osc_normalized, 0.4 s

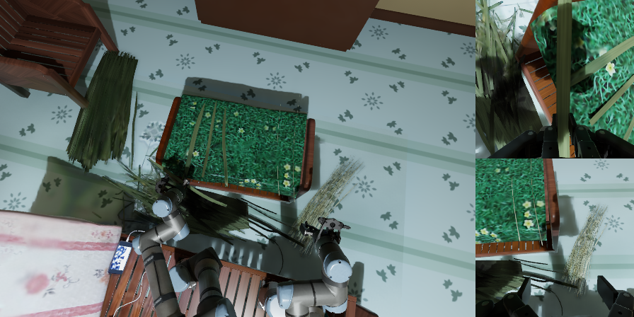R 372 -293 625, 46 1 -89, 1 -100 -1, 88. L 429 338 440, 48 1 -88, 82 -36 45, 18. Camera 238 12 1696, 30 8 -95, 24 -97 0

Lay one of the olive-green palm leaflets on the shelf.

[0.000, 0.000, 0.000, 0.000, 0.000, 0.000, -1.00, -0.162, -0.161, -0.200, -0.100, -0.099, 0.186, 0.99]
